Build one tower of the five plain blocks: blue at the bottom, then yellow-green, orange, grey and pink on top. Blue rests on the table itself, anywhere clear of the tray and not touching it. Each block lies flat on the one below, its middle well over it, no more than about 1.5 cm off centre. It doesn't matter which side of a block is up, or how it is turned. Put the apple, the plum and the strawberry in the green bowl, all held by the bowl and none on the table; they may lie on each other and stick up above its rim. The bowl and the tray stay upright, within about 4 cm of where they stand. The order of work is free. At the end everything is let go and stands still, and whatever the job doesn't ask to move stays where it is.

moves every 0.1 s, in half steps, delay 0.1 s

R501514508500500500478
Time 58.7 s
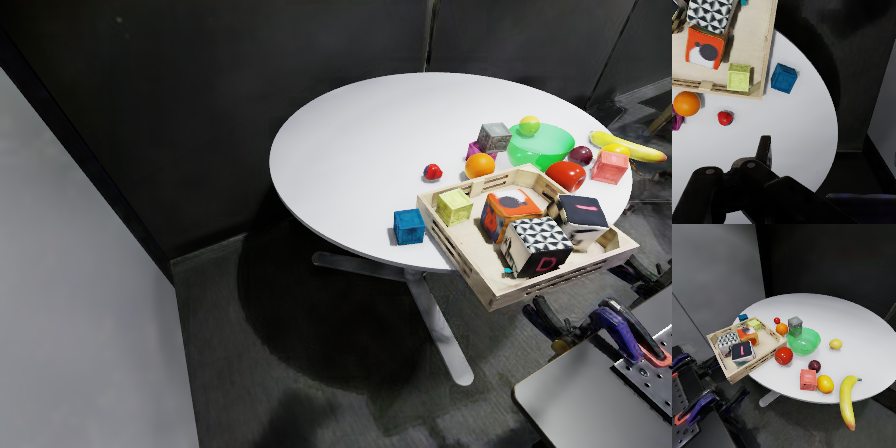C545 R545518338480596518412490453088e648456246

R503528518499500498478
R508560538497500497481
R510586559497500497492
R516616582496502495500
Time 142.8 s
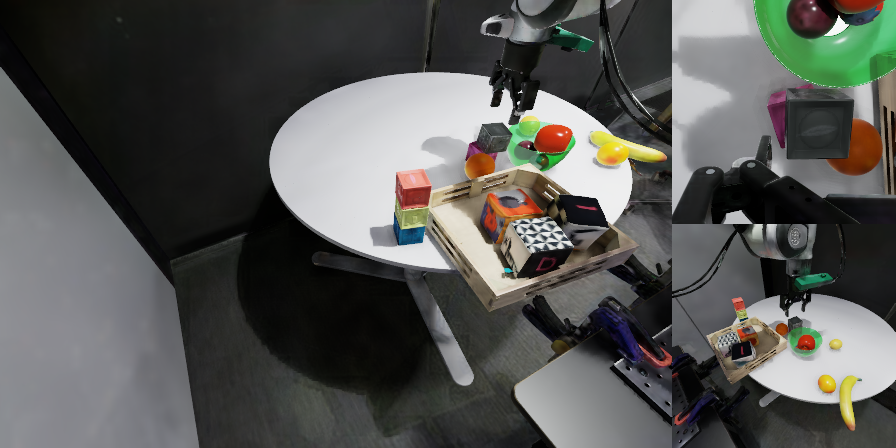C545 R591602430500600499511499401088e629477335

R492582512
R491582515
R492566517
R490550517
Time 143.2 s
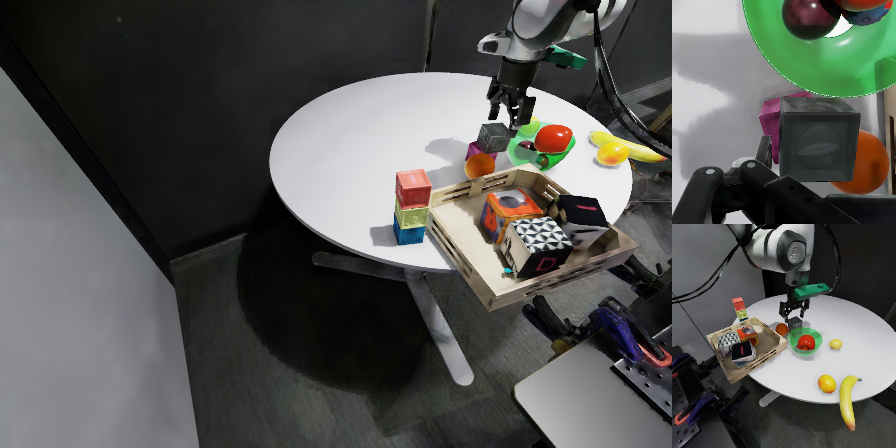C545 R591611429501600498512498401088e629480338

R489532520
R490520522
R490514522
R490514522
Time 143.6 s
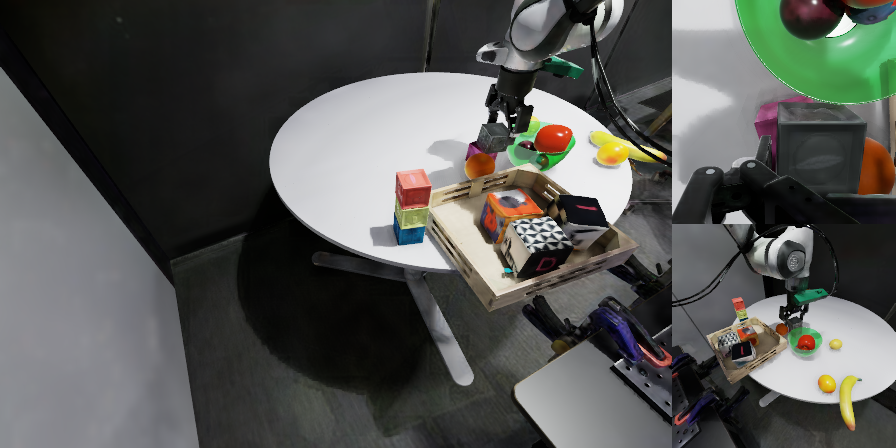C545 R591614429500600498513498401088e628482339

R490514522
R489514520
R490514517
R493514514
R497510508
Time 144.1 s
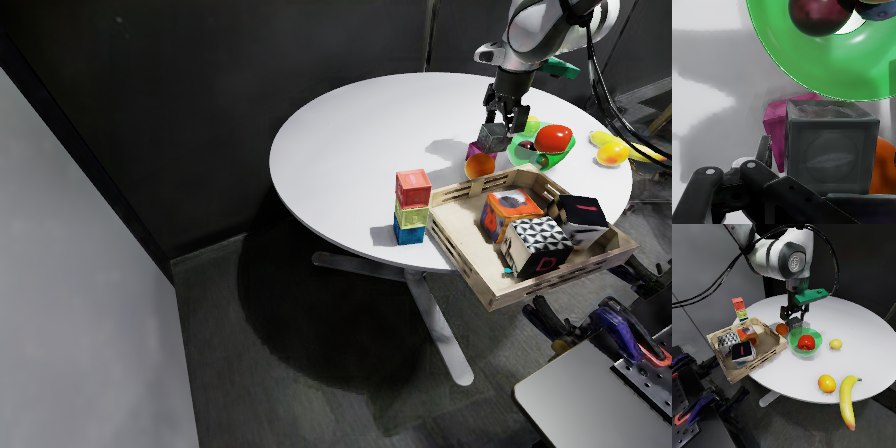C545 R590615430500600499512499401088e628483340

R500504504
hold
R502496499
R501494497
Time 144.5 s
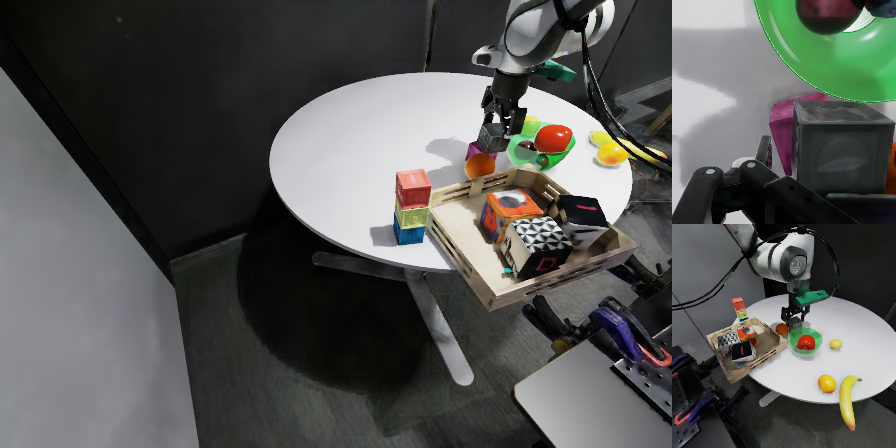C545 R590617432500600499512499401088e628485341

R500496496
R502496495
R502496495
R502496495
R502496495
R502496495
R502496495
R502496495
R502496495
R502496495
R502496495
R502498495
R500498496
hold
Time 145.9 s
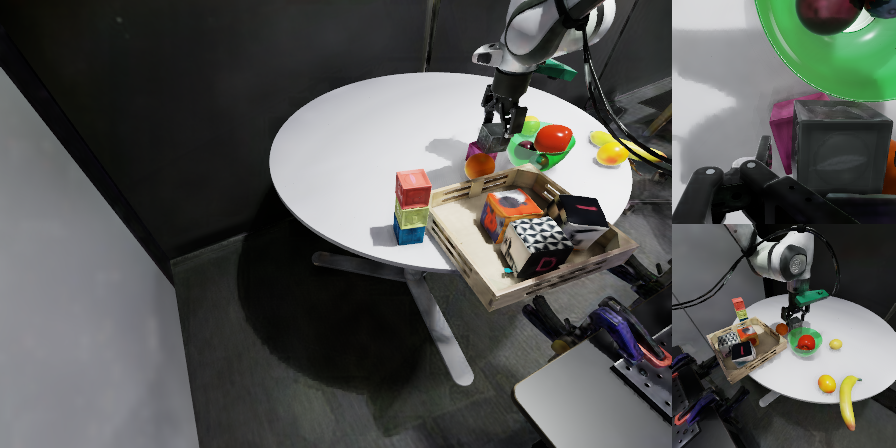C545 R590616431500600499512499401088e628484341

hold
hold
hold
R500502500500500500460
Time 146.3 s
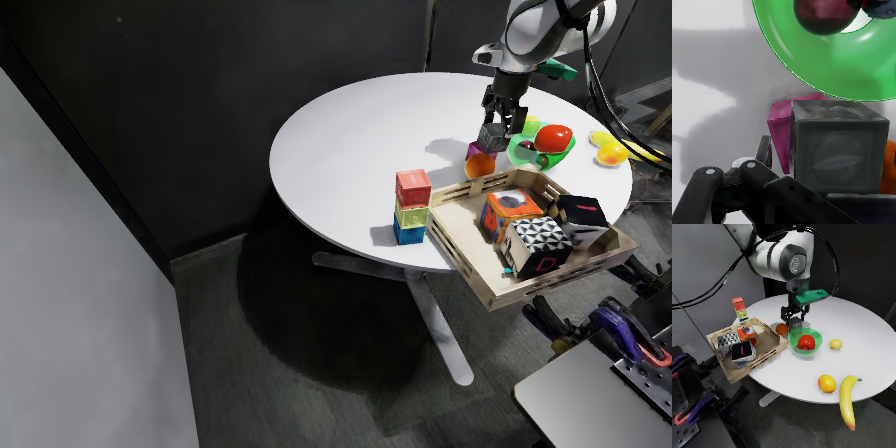C545 R590616431500600499512499401088e628484341

R500502500500500500460
R500500500500500500460
R501500502500500500460
R501500502500500500460
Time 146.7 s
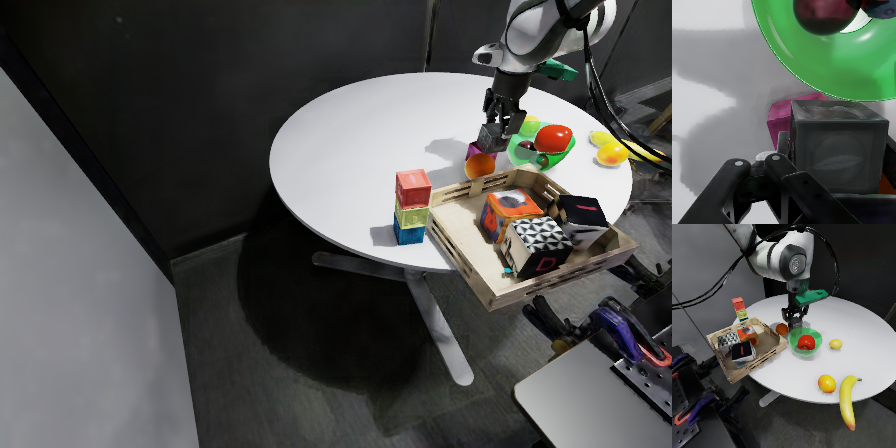C545 R590616431500600499512499401059e628484341

R501500502500500500460
R500502500500500500460
R500504500500500500460
R500504500500500500460
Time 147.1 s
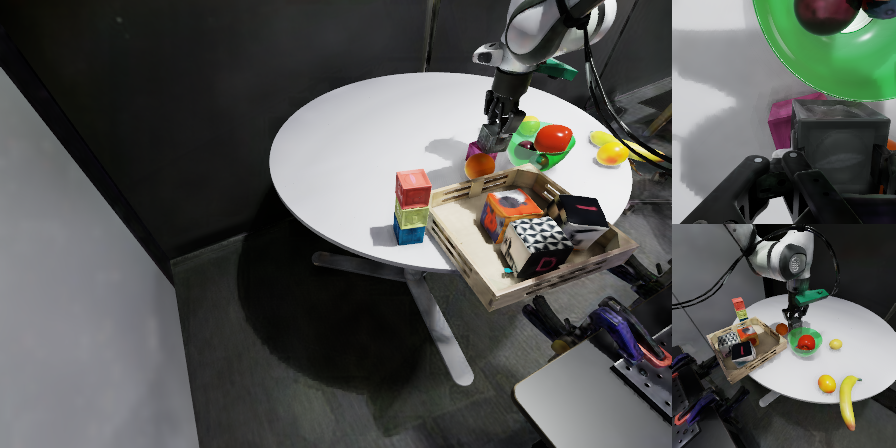C545 R590616431500600499512499401046e628484340

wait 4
R500486500
R500468500
R500434500
R500404500
R487386486
R474382470
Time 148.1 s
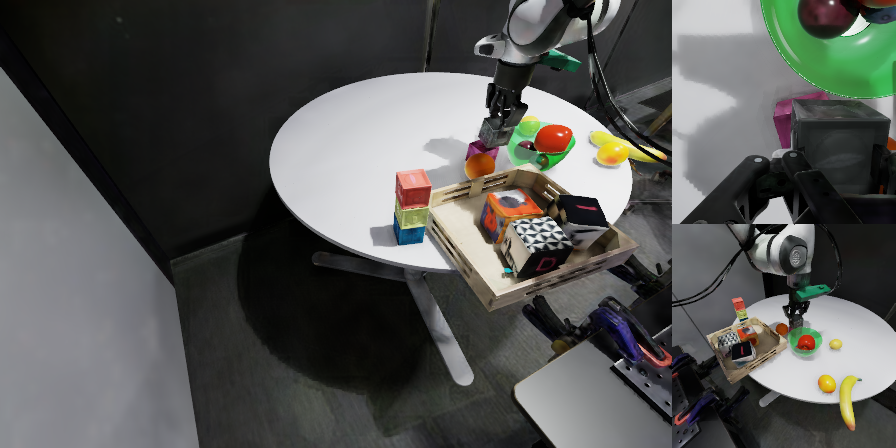C545 R591610432501600500512500401046e628481338

R442388436
R416400405495502504490
R392412379495502504490
R381420364
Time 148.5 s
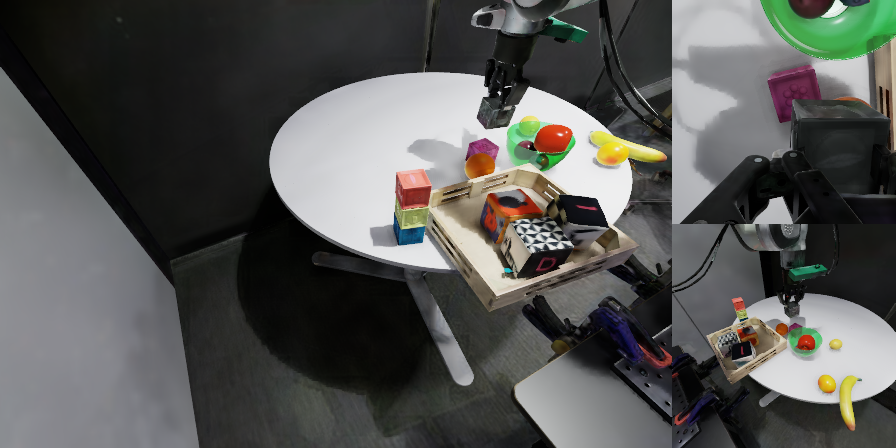C545 R583595427501600501513501401046e627473331

R376430357
R377434355
R379442356
R381446360
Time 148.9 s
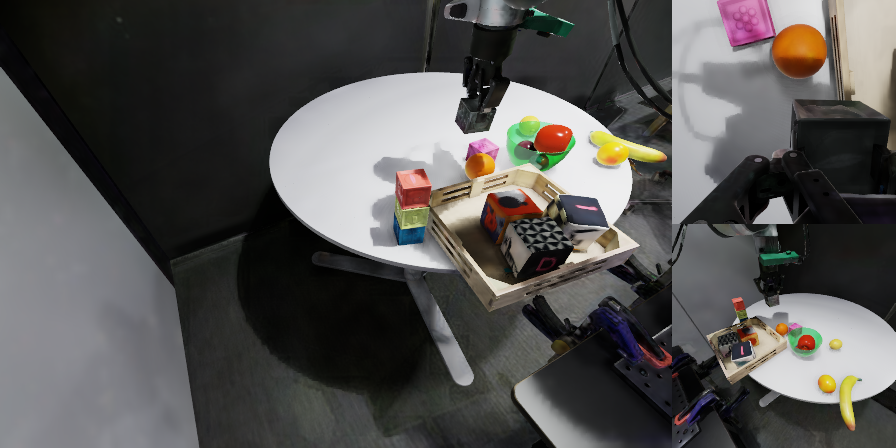C545 R564587408501600501513500401046e622465320

R386452366496504502490
R389458373
R398464385
R405470395
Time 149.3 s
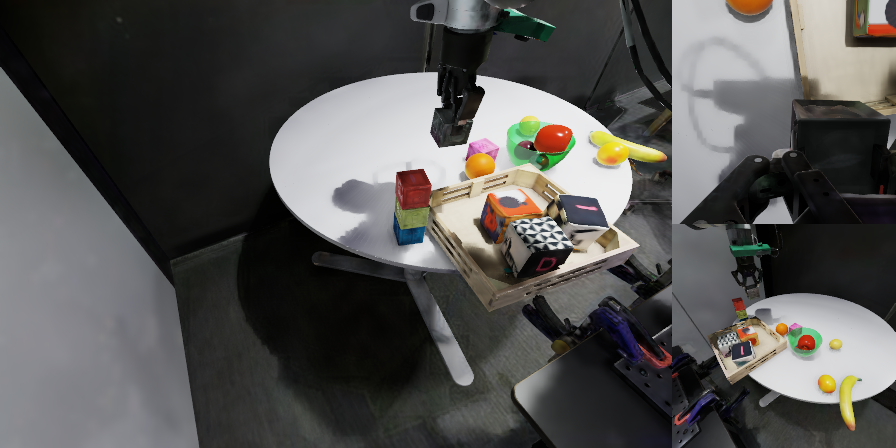C545 R546582389502600501513500401046e618461312

R417480407
R423486416497504503490
R439504433
R449518448
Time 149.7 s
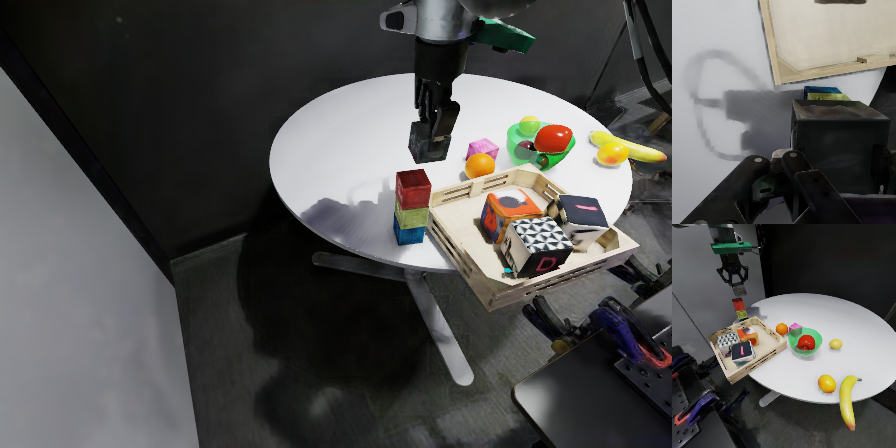C545 R533581376502600500512500401046e614460308

R467530468
R475540487
R481538502
R482534508
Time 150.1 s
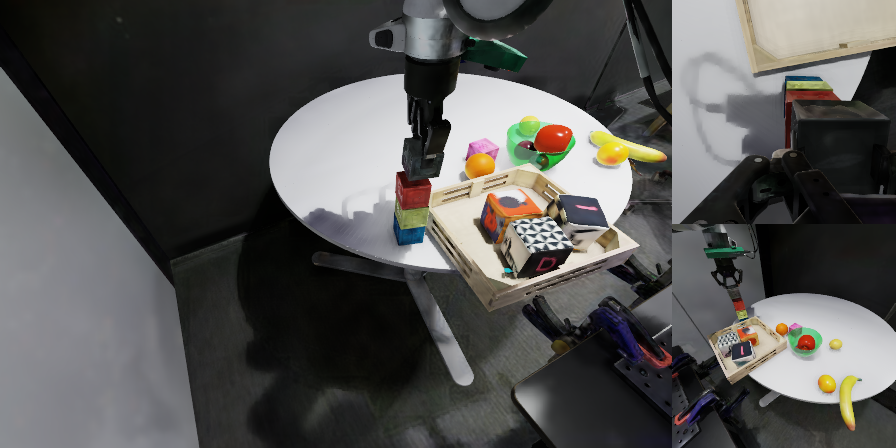C545 R530585369502600499511499401046e613461308

R482520510
R482510510
R482502510
R483498512
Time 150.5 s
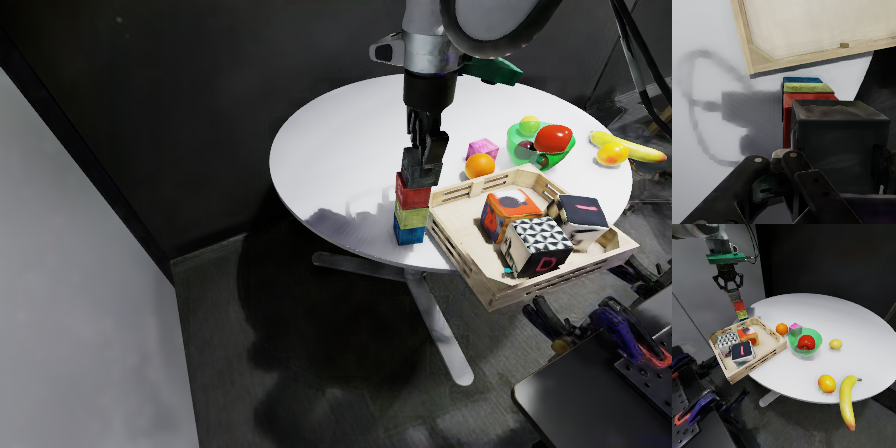C545 R530589369502600498511498401046e612462310

R483498512
R483498512
R486498508
R488498507
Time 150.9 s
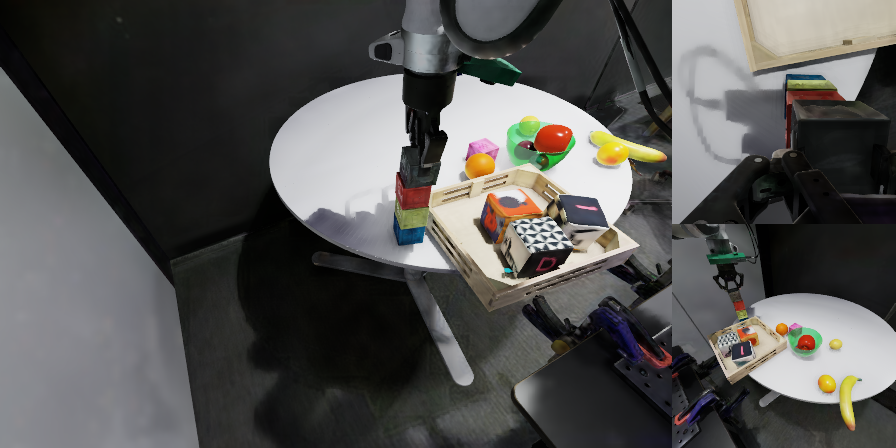C545 R529588370501600499511499401046e612462310

R491500504
R493500503
R494500502
hold
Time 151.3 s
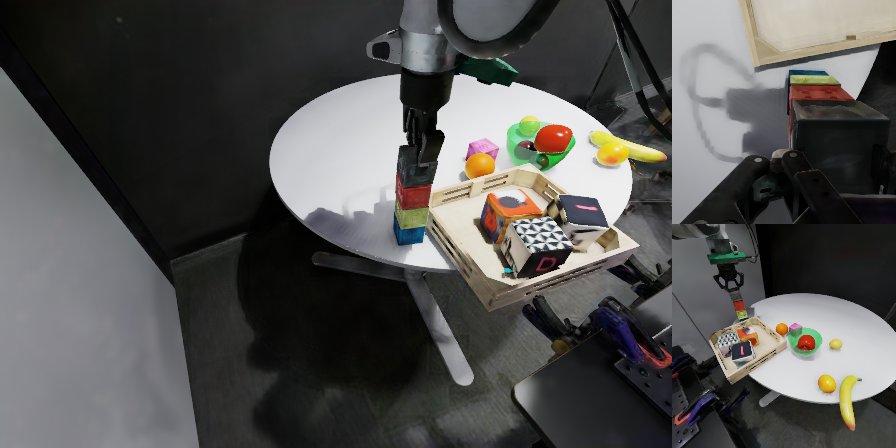C545 R528588370500600500511500401046e612462310

hold
hold
hold
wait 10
R504498498499500498540
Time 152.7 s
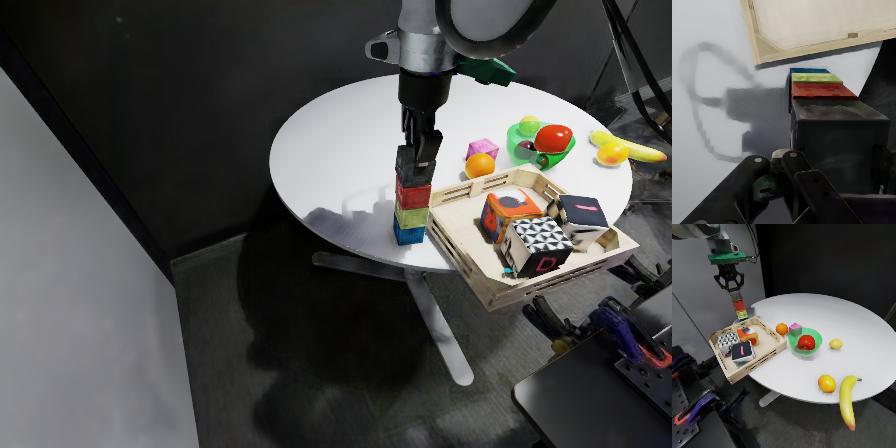C545 R528588371500600500511500401046e611462310

R504498498499500498540
R504498498500500500540
R502496499500500500534
R502496499500500500525
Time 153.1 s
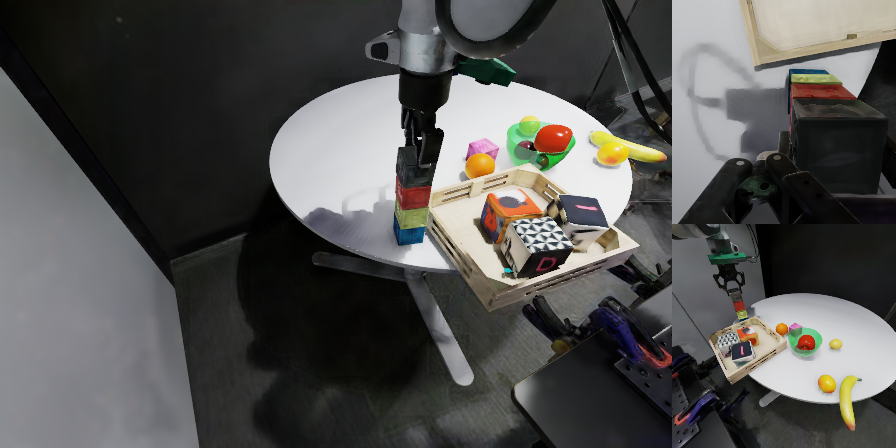C545 R528589370500600499511499401068e611462310

R502496499500500500515
R502496499500500500506
hold
hold
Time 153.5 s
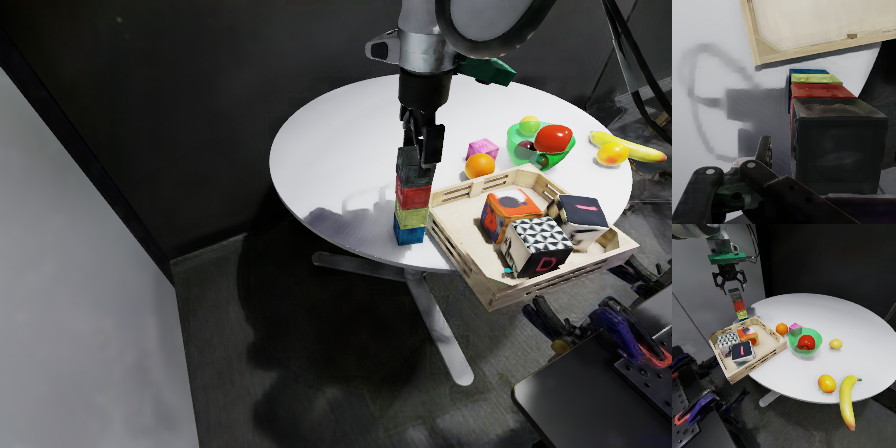C545 R528588370500600499511499401088e611462310

hold
hold
hold
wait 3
R502486499500500500489
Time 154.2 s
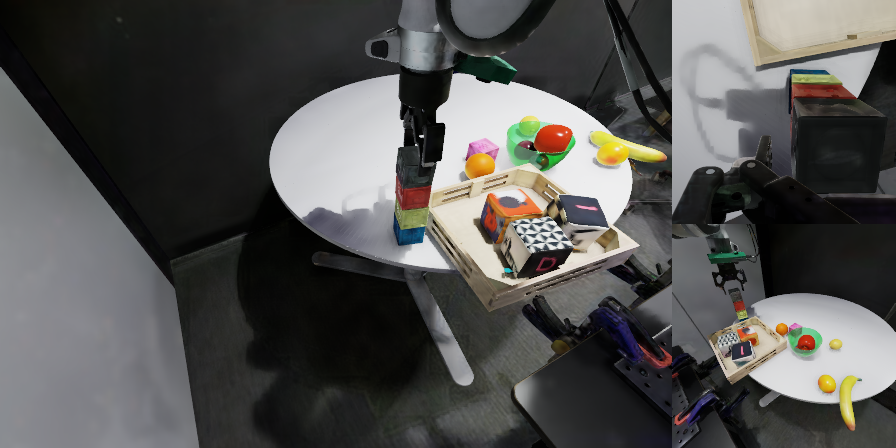C545 R528588371500600500511500401088e611462310

R502470499500500500489
R508442508500500500492
R513420514
R530422535499498503500
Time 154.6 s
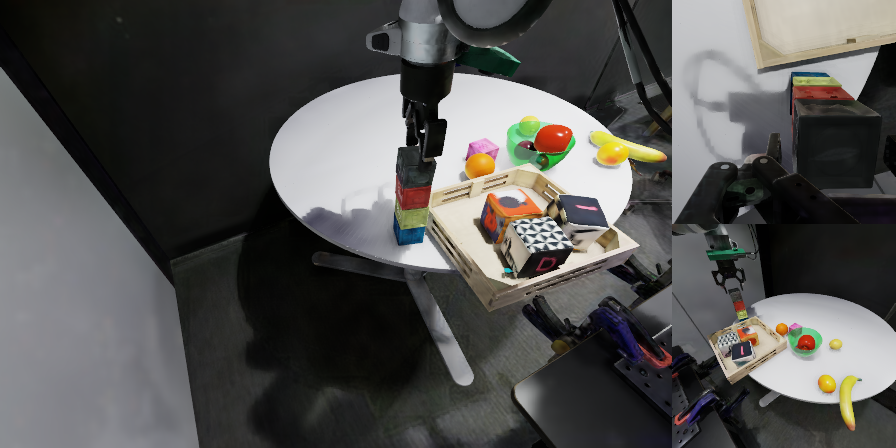C545 R529584371501600501510500401077e612461308

R548432551497494503500
R575464579495490504500
R593492600495488504500
R603522614495484504500
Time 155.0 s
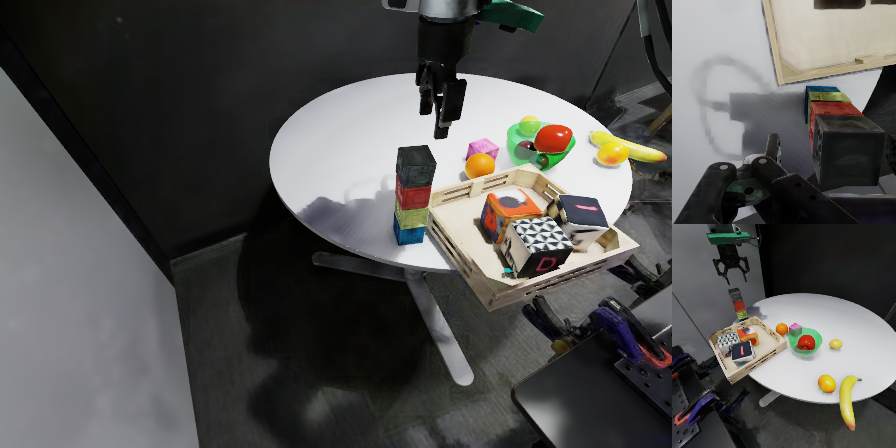C545 R537574379502600502512502401077e616458305

R606542620495482504500
R600558621493480505500
R590572624496480506500
R584584629497478508500
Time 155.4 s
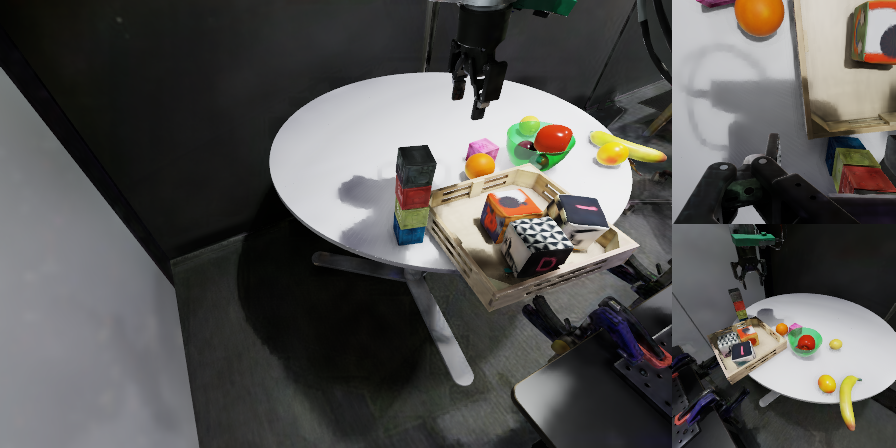C545 R556577395503600500518500402077e620460310

R582592635499478507500
R582598637501476506500
R582604637502478504500
R576608631502478506500
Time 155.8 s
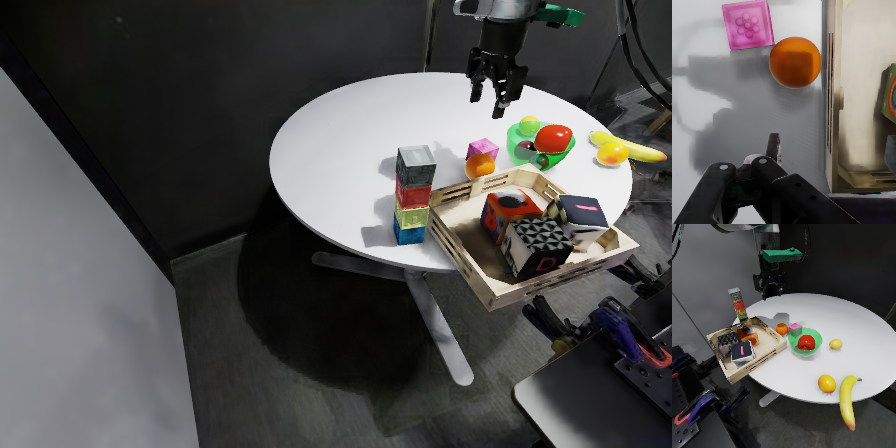C545 R572587412502600498526498403077e623466321

R568610623502480506500
R555608609502482506500
R545606596502484504500
R528600575503488503500
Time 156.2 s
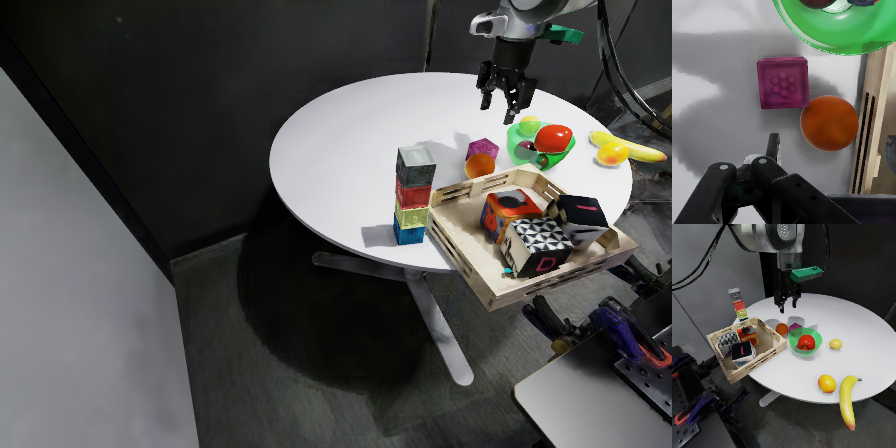C545 R585600426502600498533497406077e626475332

R513594560504490505500
R501578543504490505500
R496564532504492505500
R495546528505492502500
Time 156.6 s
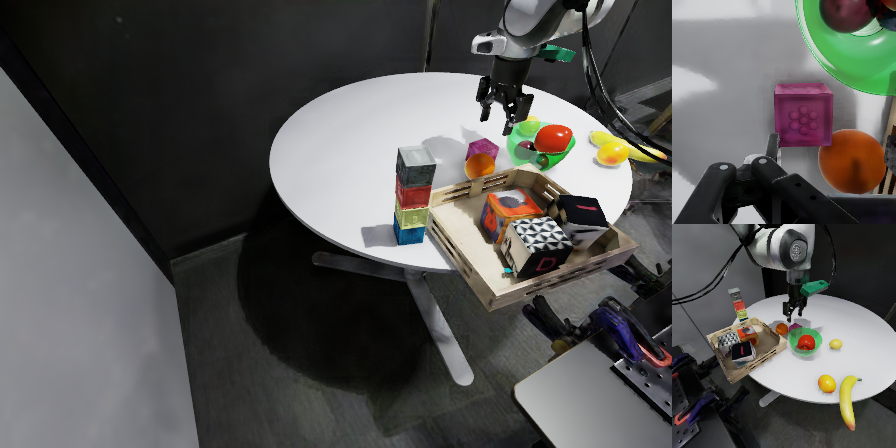C545 R589610431501600497535497407077e627482339

R495532524505494502500
R496524521505494502500
R495520519505494502500
R497522519505494502500
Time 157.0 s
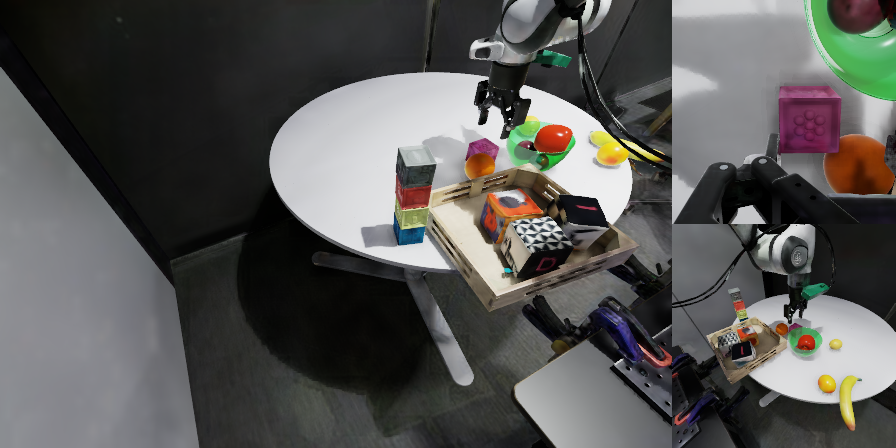C545 R588613432501600498536497407077e627484341

R496522517503494503500
R497522514
R498518512
R499510509
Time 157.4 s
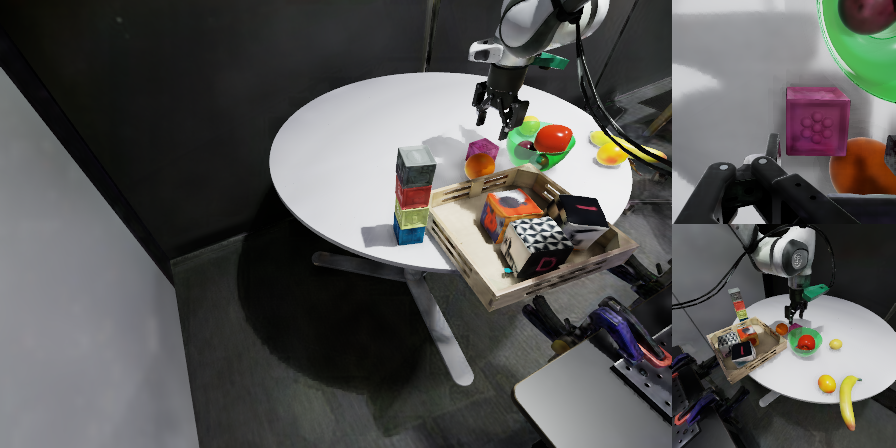C545 R588614434500600499538499408077e627485342

R500502504
R501496502
R502494499
R501494497
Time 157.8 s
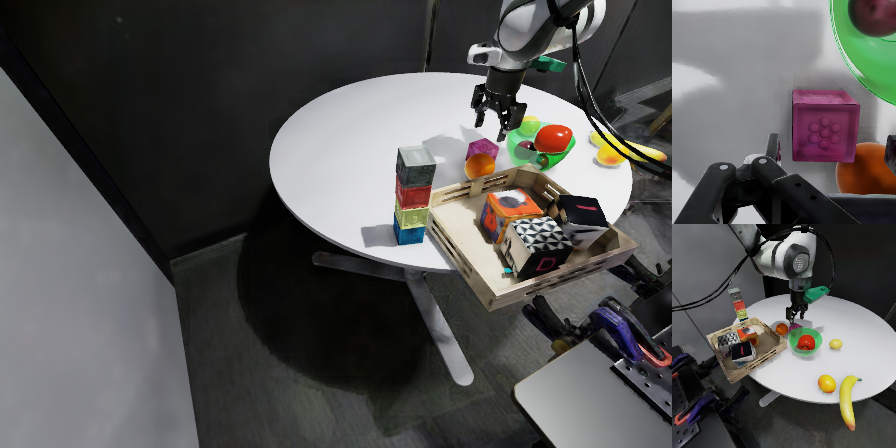C545 R588616435500600499539500408077e627487343

R502496495
R501496493
R501496493
R501496493
R501496493
R501496493
R501496493
R501496493
R501496493
R501496493
R502498495
R500498496
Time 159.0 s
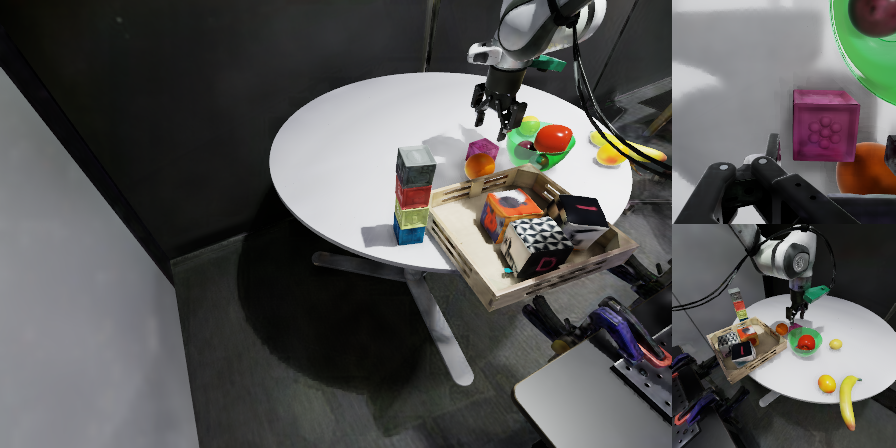C545 R588615435500600500539500408077e627487342

hold
hold
hold
hold
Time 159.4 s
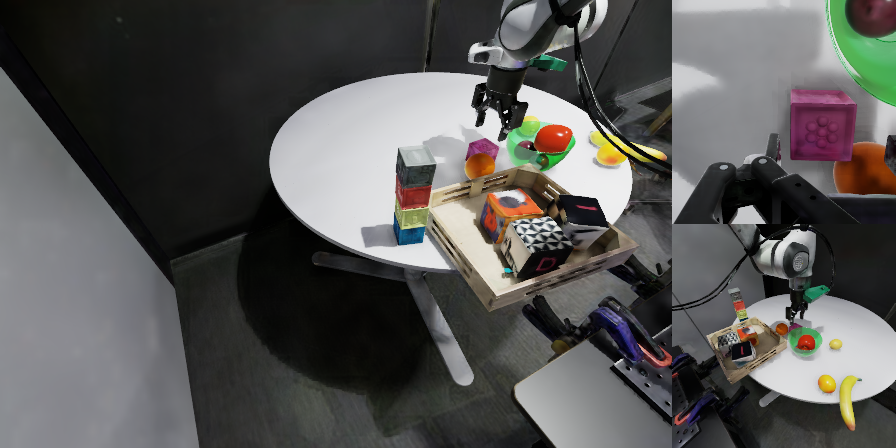C545 R588615435500600499539499408077e627486342

R498514501500502500511
R498530501500502500511
R499552503500502500508
R498574505
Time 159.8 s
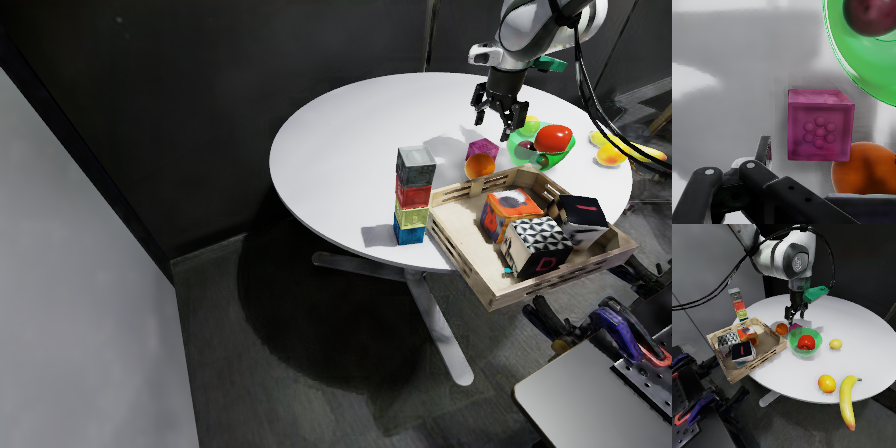C545 R588616434500600499539499408088e627487342

R497582512
R497582519
R497568523506502499500
R495554528506502499500
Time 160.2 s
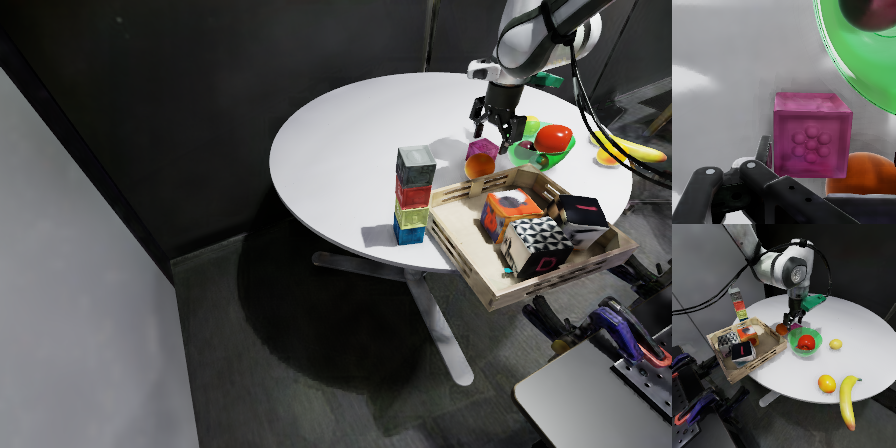C545 R589624431500600496539497408088e627490344

R494536531506502499500
R494524531508502499500
R494520531508502499500
R493518529508502499500
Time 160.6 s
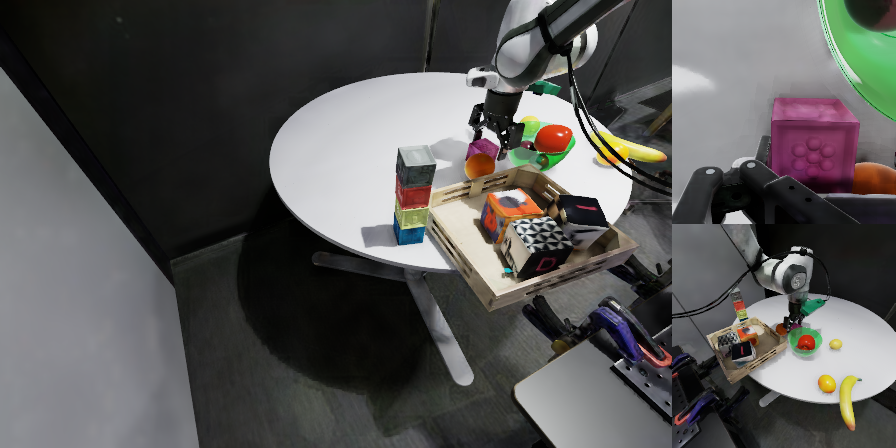C545 R589628431499600496539497408088e627492346

R495518528506502498500
R494518527506502498500
R495518524
R494516518
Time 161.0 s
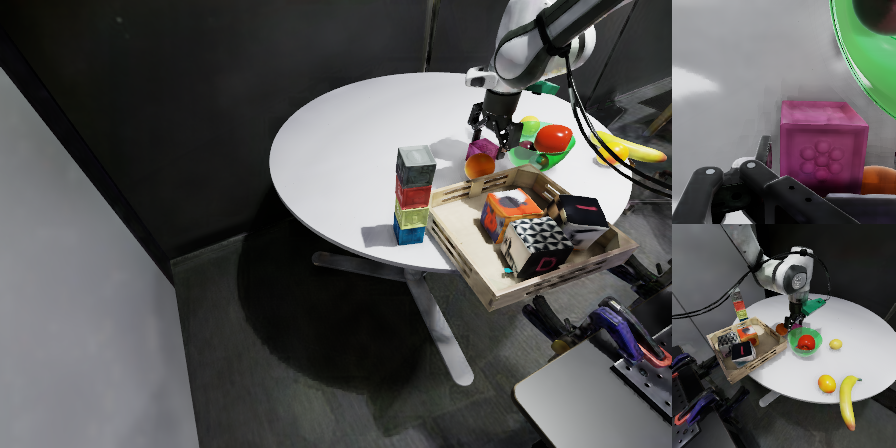C545 R588628433500600498539498408088e627493346

R496512511
R500504504
hold
R504494498
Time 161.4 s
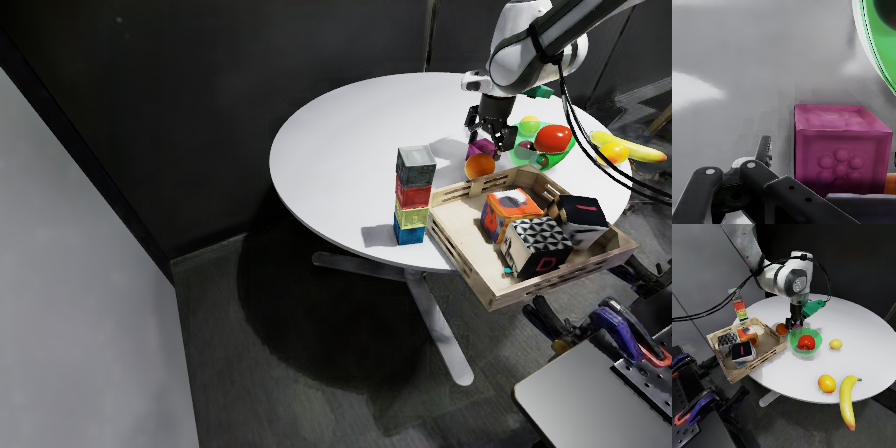C545 R588631435500600499538499408088e626496347

R503494497
R502496495
R502496495
R502496495
R502496495
R502496495
R502496495
R502496495
R502496495
R502496495
R502496495
R502496495
R502496495
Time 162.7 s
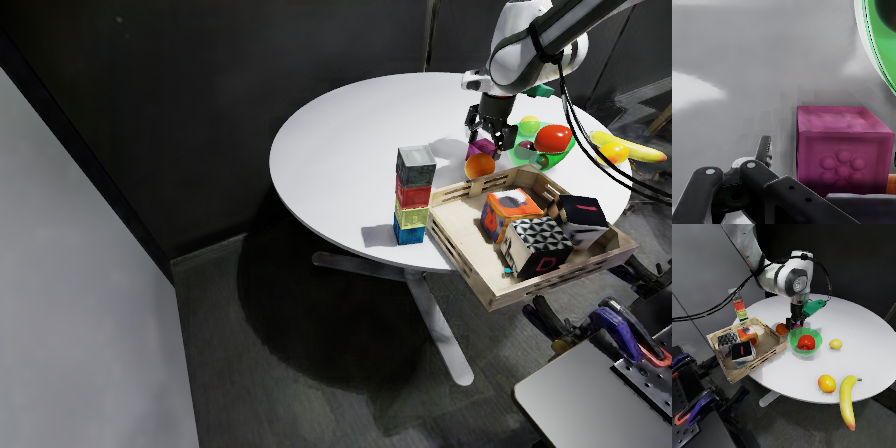C545 R588630435500600500538499408088e626496347

R502498495
R500500496
hold
hold
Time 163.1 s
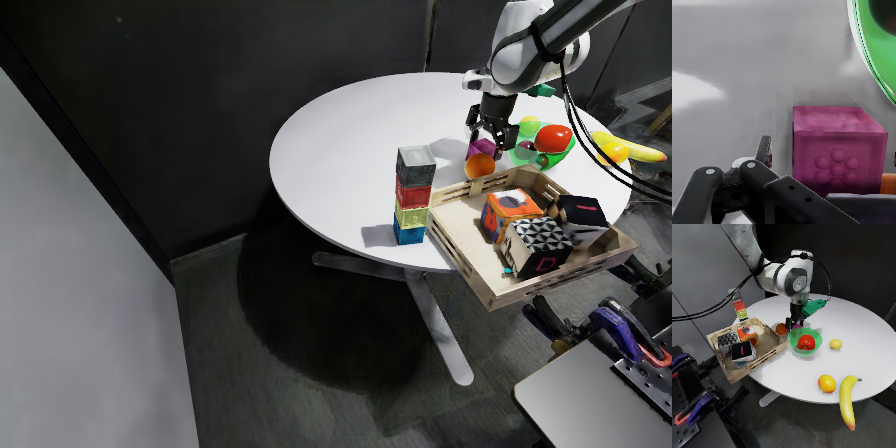C545 R588630435501600499538499408088e626495347

hold
hold
hold
R498500501501500502460
R498500501501500502460
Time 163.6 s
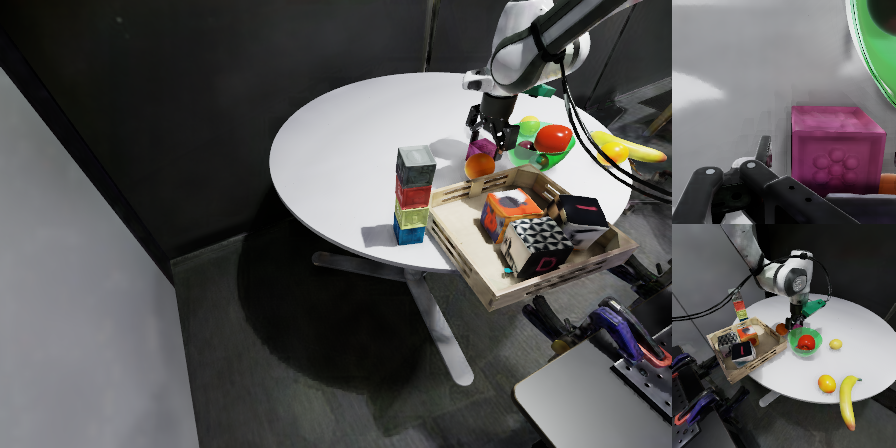C545 R588630435501600499538499408086e626495347

R498500501501500502460
R498500501501500502460
R498500501501500502460
R498500501500500500460
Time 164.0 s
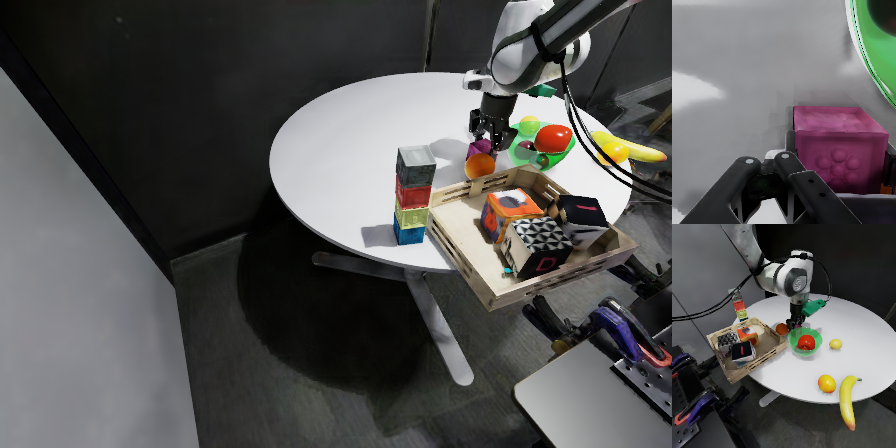C545 R588630435501600499538499408050e626495347

R498504501500500500460
R498504501500500500460
R496504502500500500460
R496504502
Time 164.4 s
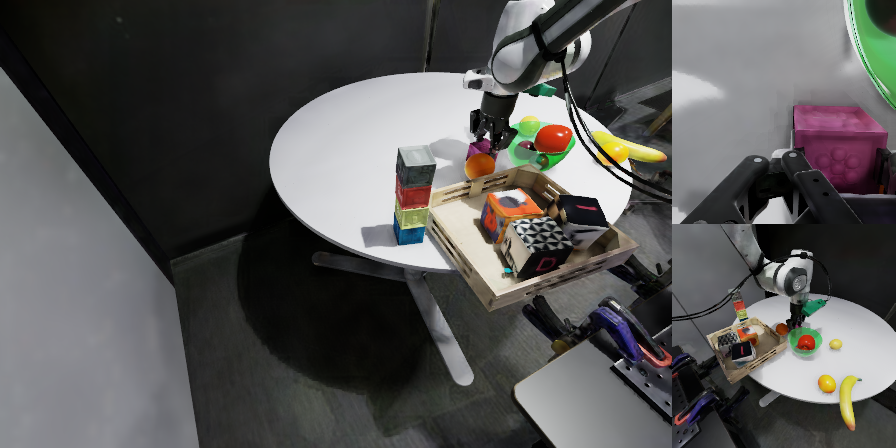C545 R588630435500600499538499408046e626495347

R496502502
R496504502
R496502502
R496484502
R499466503
R499428503
R503392503
R504368494
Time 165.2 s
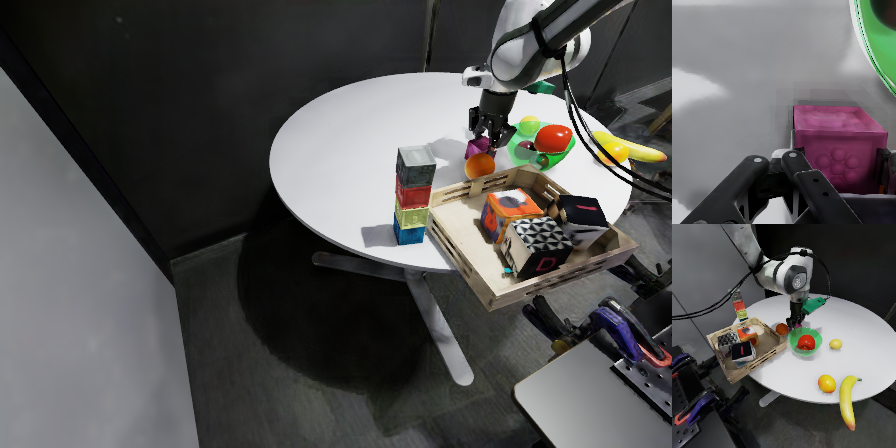C545 R587626436500600500539500408046e626493346

R504358483
R481360451496506500490
R461364423496508500490
R436372392496512500490
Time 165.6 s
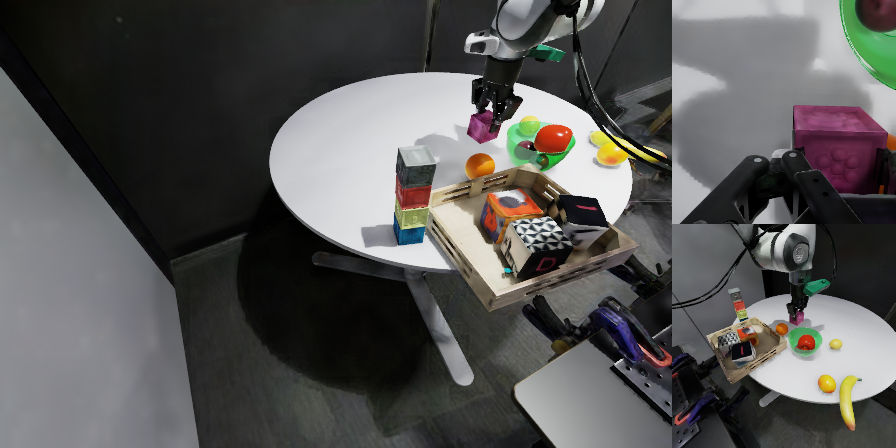C545 R585608436500600502538502408046e626484340

R421374373496516500490
R411380360495520498490
R410384356495522498490
R409390354497522497490
